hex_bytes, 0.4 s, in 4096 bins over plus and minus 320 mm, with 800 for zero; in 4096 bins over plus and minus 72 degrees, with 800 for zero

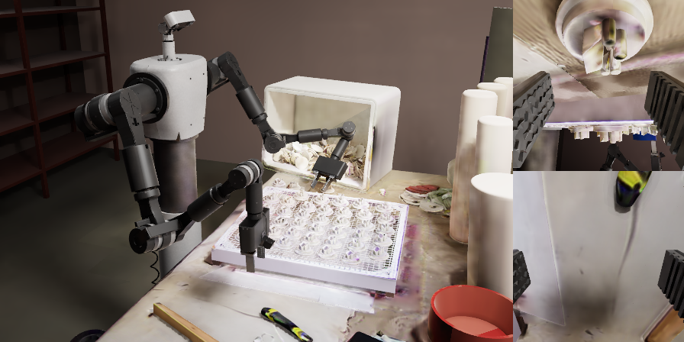R -2 763 1327, 2 100 -2, -34 -1 -94, 80. L 278 855 2135, -50 69 -52, 73 1 -68, 56. Camera 911, 0 34 94, 100 0 0

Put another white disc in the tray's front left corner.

80080080080080080000078771177C87284B89D4BD
